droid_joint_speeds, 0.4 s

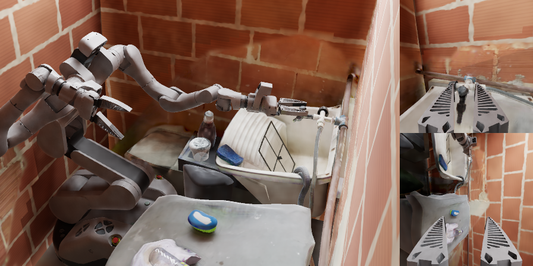R joints -99 -46 124 -167 28 -38 70, 328 -344 292, 94 -2 -35, 35 -3 94, 119. L joints 10 3 18 -86 -19 37 36, 869 197 153, 97 23 -7, 23 -97 -1, 61. Camera 983 -1406 1088, -28 78 -56, 94 34 0

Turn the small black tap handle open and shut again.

[0.00, 0.00, 0.00, 0.00, 0.00, 0.00, 0.00, 0.01, 0.08, 0.54, -0.09, -0.22, -0.23, 0.10, -0.83, 0.48]
